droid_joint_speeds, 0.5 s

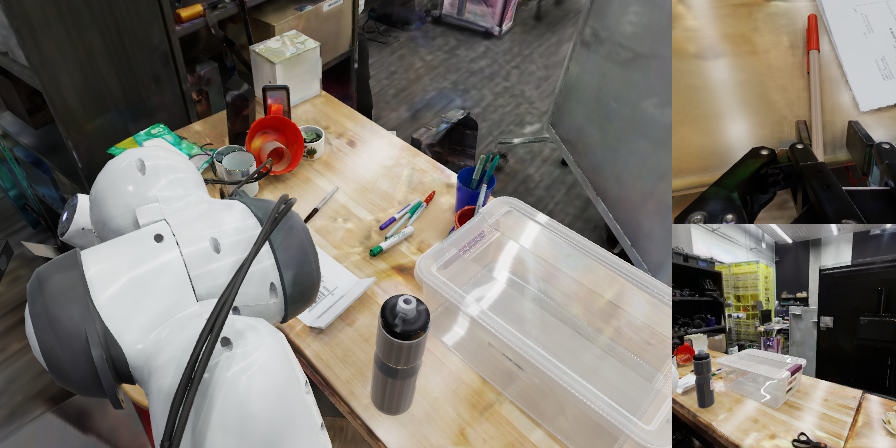R joints 72 40 5 -97 -58 122 -55, 291 608 23, 65 -14 -75, -20 -98 2, 33. Camera 2 -9 807, 47 52 -71, 74 -68 0

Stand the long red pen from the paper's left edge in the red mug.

[0.00, 0.00, 0.00, 0.00, 0.00, 0.00, 0.00, 0.62]
